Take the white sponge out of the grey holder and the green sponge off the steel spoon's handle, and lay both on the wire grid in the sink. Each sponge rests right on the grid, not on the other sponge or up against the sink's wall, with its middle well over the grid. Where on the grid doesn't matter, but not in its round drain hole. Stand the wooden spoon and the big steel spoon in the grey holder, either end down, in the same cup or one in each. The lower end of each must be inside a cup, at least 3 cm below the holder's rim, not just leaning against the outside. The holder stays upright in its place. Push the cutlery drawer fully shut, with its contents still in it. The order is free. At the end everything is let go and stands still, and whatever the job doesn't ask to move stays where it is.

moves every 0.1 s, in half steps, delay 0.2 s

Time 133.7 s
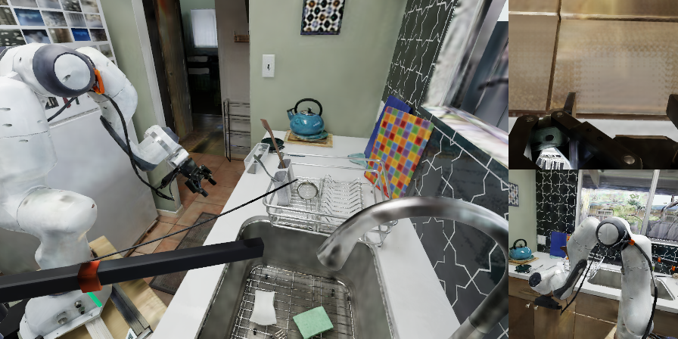C529 R456648463568571482525501597088e382519396

hold
hold
hold
hold
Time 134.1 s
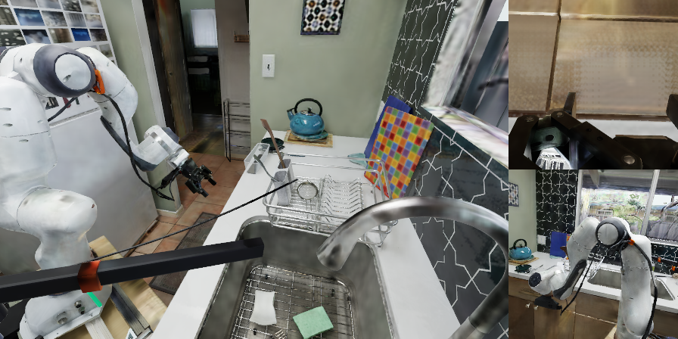C529 R456649463568571481525501597088e382519396

hold
hold
hold
hold
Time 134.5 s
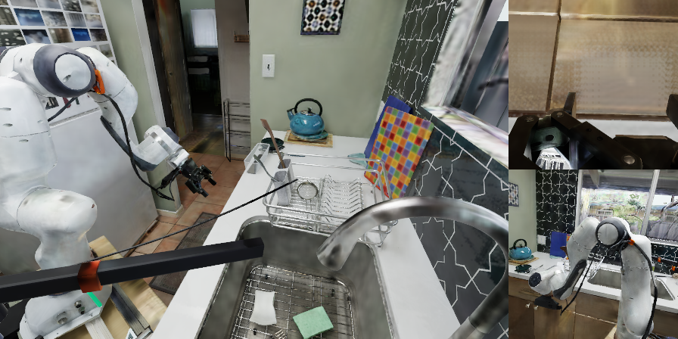C529 R456649463568571481525501597088e382519396

hold
hold
hold
hold
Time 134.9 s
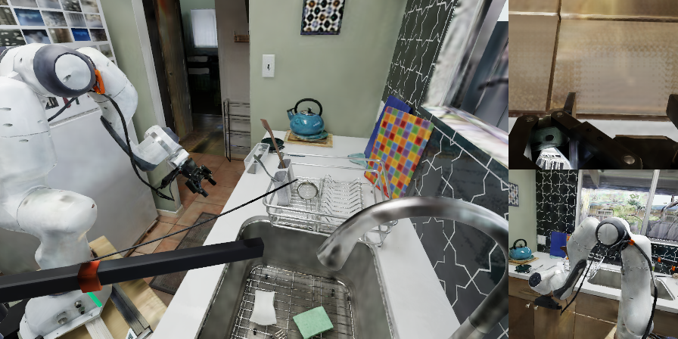C529 R456649463568571481525501597088e382519396

done
